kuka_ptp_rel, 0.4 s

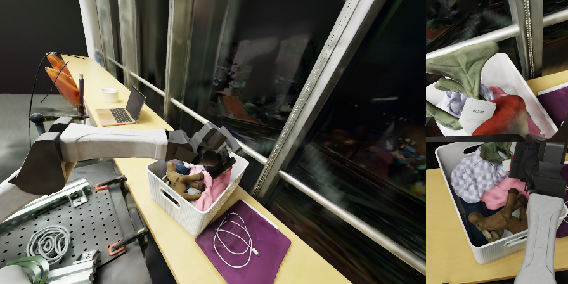R joints -13 138 135 -27 -22 6, 640 -77 199, 86 19 -47, 6 -96 -28, 52. Camera 300 -398 566, 59 65 -49, 80 -56 21

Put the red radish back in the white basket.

PTP_REL {A1 -0.10, A2 -0.01, A3 -1.97, A4 1.77, A5 -0.15, A6 -0.06}
GRIP(12.6)
